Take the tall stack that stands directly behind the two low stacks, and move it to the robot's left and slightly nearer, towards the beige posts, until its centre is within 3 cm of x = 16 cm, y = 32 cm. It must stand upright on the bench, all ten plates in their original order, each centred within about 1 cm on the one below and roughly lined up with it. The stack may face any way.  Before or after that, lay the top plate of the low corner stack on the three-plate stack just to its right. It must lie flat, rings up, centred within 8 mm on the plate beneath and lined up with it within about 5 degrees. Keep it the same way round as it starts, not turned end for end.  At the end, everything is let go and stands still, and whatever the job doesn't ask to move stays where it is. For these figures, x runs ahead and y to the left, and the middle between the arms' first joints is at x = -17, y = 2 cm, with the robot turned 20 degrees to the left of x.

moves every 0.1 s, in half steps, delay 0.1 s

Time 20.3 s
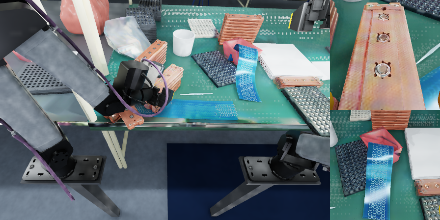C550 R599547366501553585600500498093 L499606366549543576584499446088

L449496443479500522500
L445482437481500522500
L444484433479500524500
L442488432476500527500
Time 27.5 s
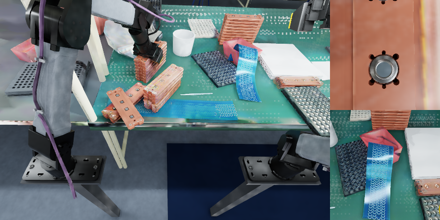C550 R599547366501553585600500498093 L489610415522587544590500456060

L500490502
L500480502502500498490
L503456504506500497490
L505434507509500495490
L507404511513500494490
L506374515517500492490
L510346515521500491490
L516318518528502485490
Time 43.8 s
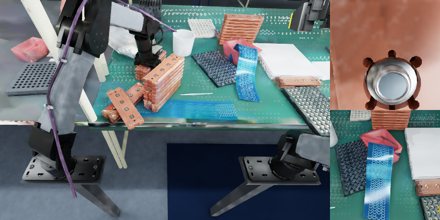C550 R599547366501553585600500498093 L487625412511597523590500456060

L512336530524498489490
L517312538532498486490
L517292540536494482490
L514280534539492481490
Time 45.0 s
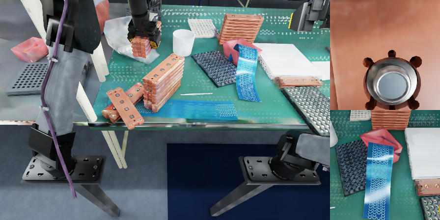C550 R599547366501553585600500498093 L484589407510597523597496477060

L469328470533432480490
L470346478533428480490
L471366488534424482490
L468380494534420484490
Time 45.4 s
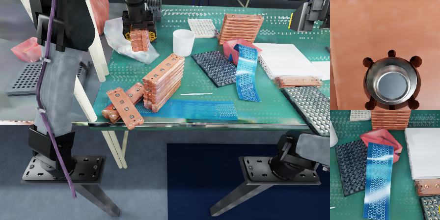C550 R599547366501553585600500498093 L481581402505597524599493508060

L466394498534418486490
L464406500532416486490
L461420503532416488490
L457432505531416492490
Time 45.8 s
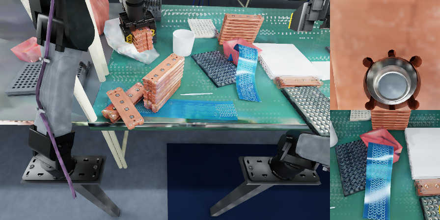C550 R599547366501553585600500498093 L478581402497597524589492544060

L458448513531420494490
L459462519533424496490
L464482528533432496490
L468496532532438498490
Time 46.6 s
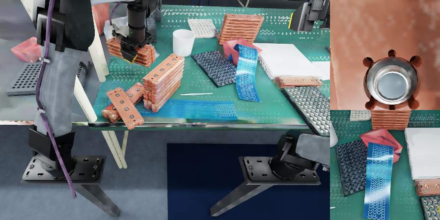C550 R599547366501553585600500498093 L473600400486598516549493587060

L481502538530468506490
L482502534527474507490
L482496528521482509490
L481492522517488510490
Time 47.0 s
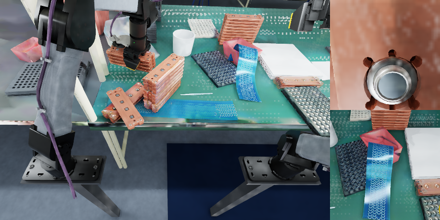C550 R599547366501553585600500498093 L473608401485598516536490593060

L482486518515492512490
L482482516513494512490
L480476514513496512490
L480474514513496512490
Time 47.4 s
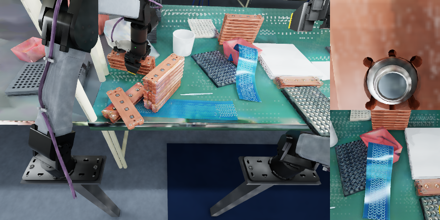C550 R599547366501553585600500498093 L473612400484598514534492594060

L482466514515498512490
L482464516515498510490
L482464516515498510490
L482462516515498510490
L482462514515498510490
L482462514515498510490
L482464514515498510490
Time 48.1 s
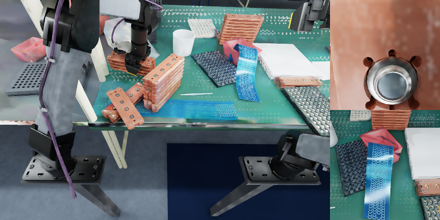C550 R599547366501553585600500498093 L473613400484598514533492594060

L484464514513498510490
L486464512511498507490
L493466509510498503490
L497468510510500501490
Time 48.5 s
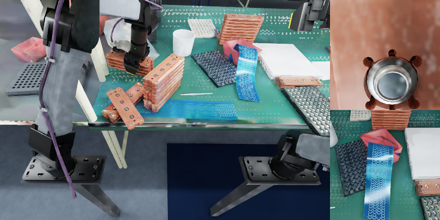C550 R599547366501553585600500498093 L471613401479596516533492594060

L501470508508500499490
L501472506506500497490
L503480506
L504492502
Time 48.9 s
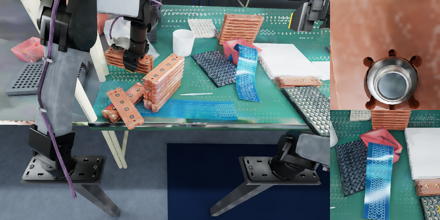C550 R599547366501553585600500498093 L470610402479596519533489594060

L504500502
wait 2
L504500502
hold
L502504498
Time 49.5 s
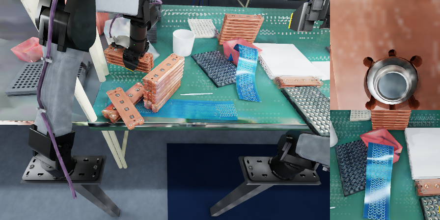C550 R599547366501553585600500498093 L471608403479596520533487594060

L500506496
L500506496
L500506496
L500506496
L501518494496500501490
L499528494494500503490
L497550490487500504490
L494572487483500508490
L494588483479500509490
L492604481474500511490
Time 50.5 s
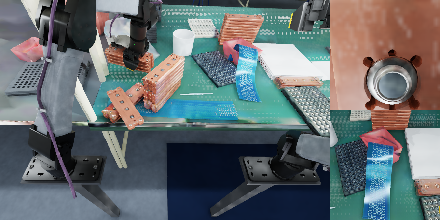C550 R599547366501553585600500498093 L471609403479596520533488594060

L492598481476500511490
L492582481479500509490
L494566483483500508490
L494560485485500506490
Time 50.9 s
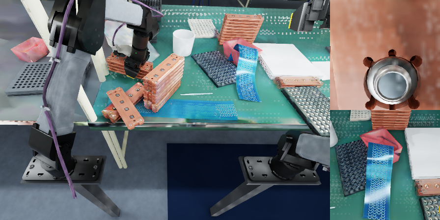C550 R599547366501553585600500498093 L470619401475596512533497594060

L494556485485500506490
L492556485485500506490
L494552485487500506490
L496546485487500504490
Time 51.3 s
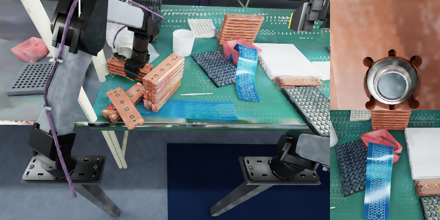C550 R599547366501553585600500498093 L470621401475596510533499594060

L496544487489500505533
L494544487489500505533
L496544485487500504528
L495554475483500504500
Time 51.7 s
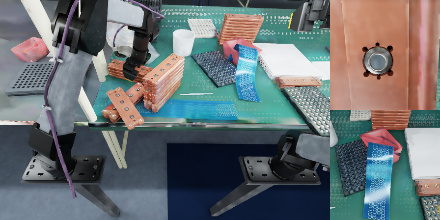C550 R599547366501553585600500498093 L470620402474596512533497594092

L495554473483500504500
L495552475483500504500
L496540471483500504500
L496518469484498502500
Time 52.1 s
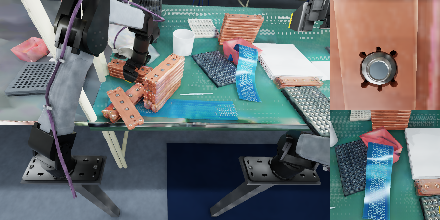C550 R599547366501553585600500498093 L469623402473596510533500594092

L500482466486498502500
L502456464486498502500
L510426465488498500500
L522402470492500499500
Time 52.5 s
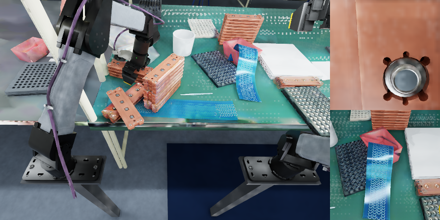C550 R599547366501553585600500498093 L468623399470595505533505594092

L530388471496508500500
L532380472496514500500
L530378469498528500493
L528376471502542500493
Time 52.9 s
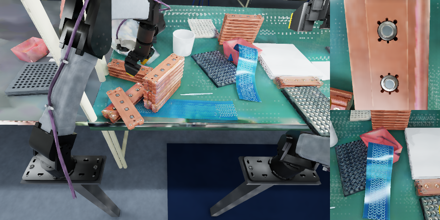C550 R599547366501553585600500498093 L474611399471595507536505593091

L527380465504558502491
L531372466510570503495
L532368466512578501500
L531374462512584503500
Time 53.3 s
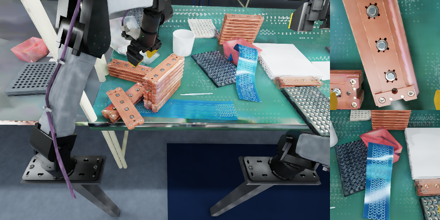C550 R599547366501553585600500498093 L480598396474595515559503581081

L528392457511586507500
L528408457511588507500
L535416460513590506500
L542416467516590500500
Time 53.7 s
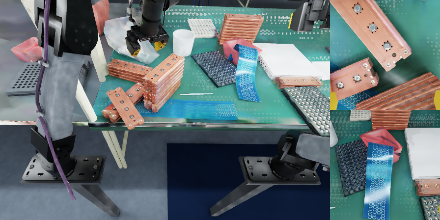C550 R599547366501553585600500498093 L485585389480594526586504551081

L548416470519590496500
L553420466519590494500
L559424463519592490500
L563428460520594488500
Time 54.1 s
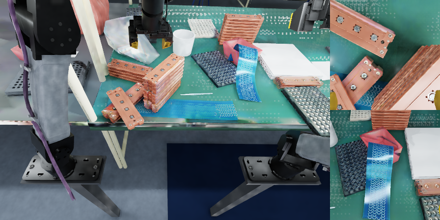C550 R599547366501553585600500498093 L490577384491593536599505512081

L563430460520592486500
L564430458520592484500
L557434463520580484500
L551440464518570484500
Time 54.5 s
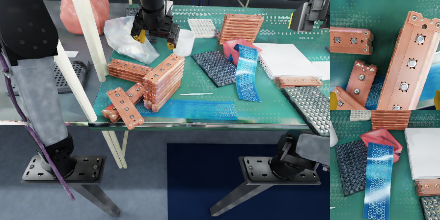C550 R599547366501553585600500498093 L497571378507591540596505471081

L542448473516552484500
L533454478512536483500
L526458485510524483500
L522460487510516481500
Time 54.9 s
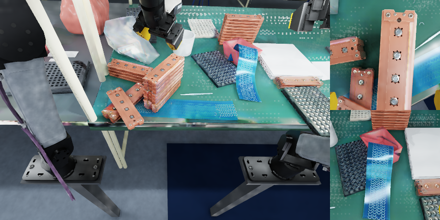C550 R599547366501553585600500498093 L500568375516590540587506452081

L522462489508512481500
L519460490508512481500
L521458491508510481500
L521458493510510481500
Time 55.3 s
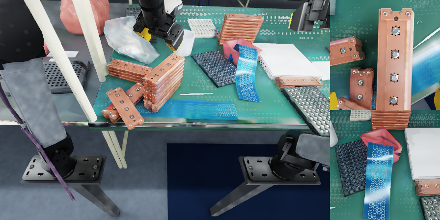C550 R599547366501553585600500498093 L500568374518590540586505449081

L517464494508508485500
L513478496505506489500
L508494499
L506504501
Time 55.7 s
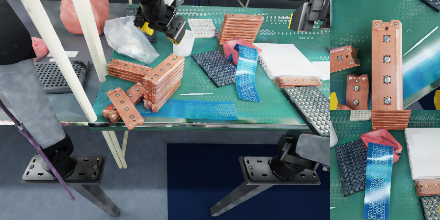C550 R599547366501553585600500498093 L502563373526587543585501447081

L502504500
L500504500
L500504500
L500504500
L498504502
L498504502
L498504502
L498504502
L498504502
L498504502
L505510509502498500500
L510518515504498499500
L517540524504498497508
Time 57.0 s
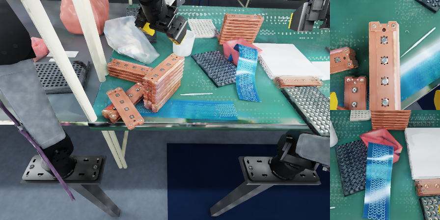C550 R599547366501553585600500498093 L503563373527587542584500446081

L523558529507500495508
L522574531507500495505
L522578533507500495500
L520548531509500495500
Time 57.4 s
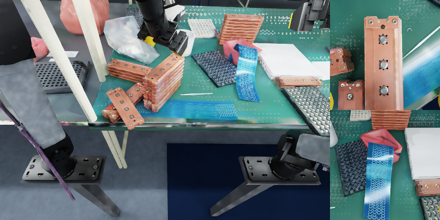C550 R599547366501553585600500498093 L505575375526587542584501446089

L519548529507500495500
L517558526504500497500
L508572519
L506572515
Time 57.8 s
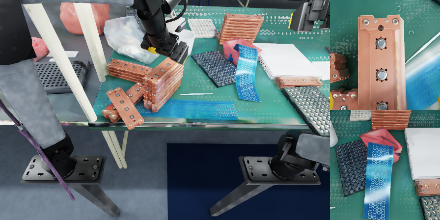C550 R599547366501553585600500498093 L506583376528586543584500446089

L506558515502500500500
L508548515
L508546515
L504548513
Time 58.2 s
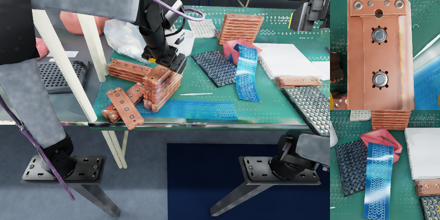C550 R599547366501553585600500498093 L506591376527586543584501445089

L505540511
L503534510
L503528510500498502500
L501530508
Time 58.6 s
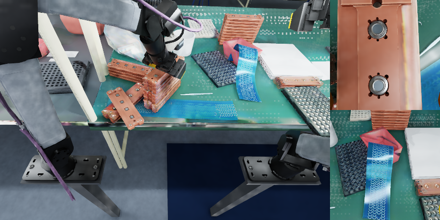C550 R599547366501553585600500498093 L506596376528586543584500445089

L499532508
L498534504
L496534501496498503500
L496528501
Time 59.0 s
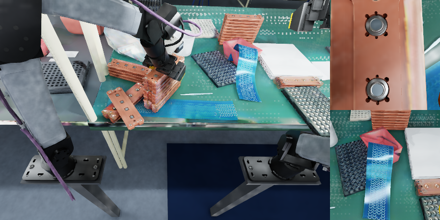C550 R599547366501553585600500498093 L506599376528586543584501445089

L498522504
L497520506
L497518506
L497518506
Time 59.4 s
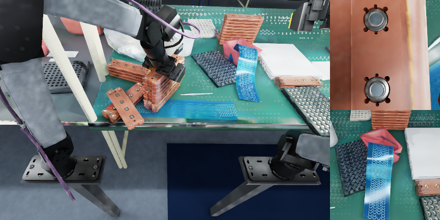C550 R599547366501553585600500498093 L506600376527586543584501445089

L498516504
L498510504
L498504504
L498500504
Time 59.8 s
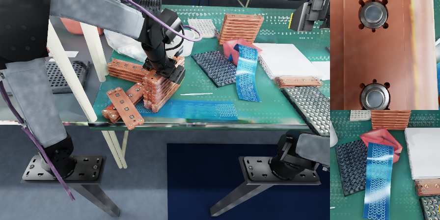C550 R599547366501553585600500498093 L506602376526587542584501445089

hold
hold
L498500502500500500460
L498500500500500500460
L500500500500500500460
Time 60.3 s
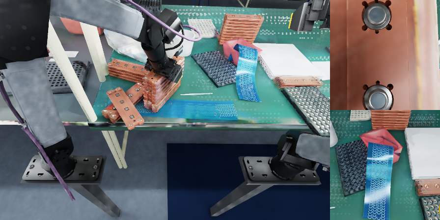C550 R599547366501553585600500498093 L506602377526587542584501446065

L500500498500502500460
L500500498500502500460
L500500498500500500460
L502490500
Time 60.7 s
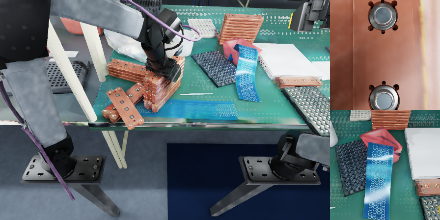C550 R599547366501553585600500498093 L506602377526587542584501446060

L502482500502500498490
L504458502504500497490
L505434505507500495490
L509404507511500491490
L511374511514500488490
L512352520518496482490
L514332530525490477490
L503330543528474473490
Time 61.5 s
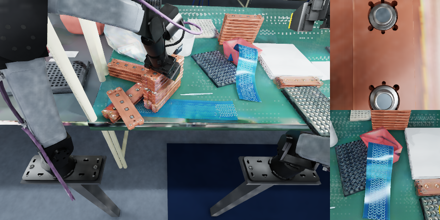C550 R599547366501553585600500498093 L505599376523589539584502446060

L485334553528458471490
L460350562528436471490
L437360569528420473490
L424372573527410475490
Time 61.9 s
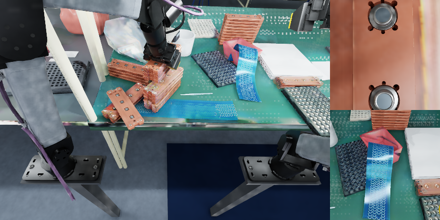C550 R599547366501553585600500498093 L503591380520588543592498462060

L420376575527406475490
L420388577527404477490
L418406574525402481490
L416434572522402487490
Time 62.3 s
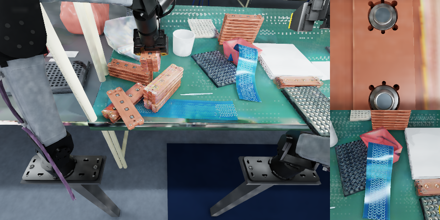C550 R599547366501553585600500498093 L491585389505586550600493503060

L413456566517400490490
L412466560515400494490
L410464555517400496490
L413466548520404499490
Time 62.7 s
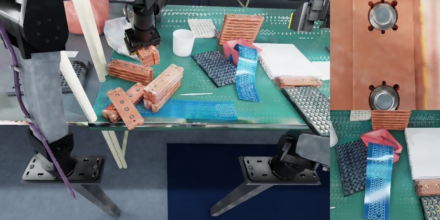C550 R599547366501553585600500498093 L480588397485588545588491547060

L414472540520406500490
L422478527518412504490
L431482520515418506490
L442478511515432510490
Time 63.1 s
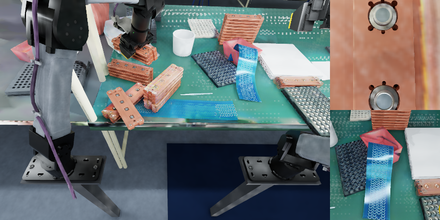C550 R599547366501553585600500498093 L471595403470589534559490580060

L451472504515444512490
L458466499512462514490
L464464498510474515490
L466462500508484515490
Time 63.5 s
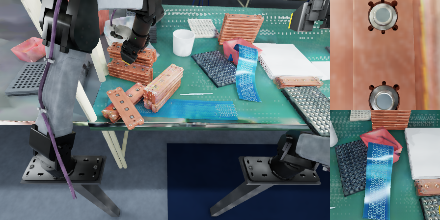C550 R599547366501553585600500498093 L468601403463590525538490592060

L470462500506490517490
L472460501506492517490
L472456501506494517490
L471450502506496515490
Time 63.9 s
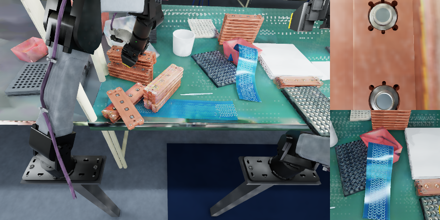C550 R599547366501553585600500498093 L467604403462590522534492594060

L473444503508498515490
L473442503508498515490
L473442503508498515490
L473442503508498515490
L474448501508498515490
